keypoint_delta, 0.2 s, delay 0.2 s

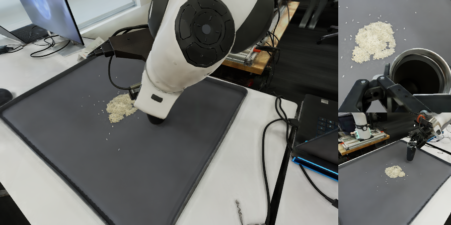R -77 321 397, -33 71 62, 89 0 46, 73. Camera 468, -5 73 68, 100 7 0

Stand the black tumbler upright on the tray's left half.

R513513494543500527474498485
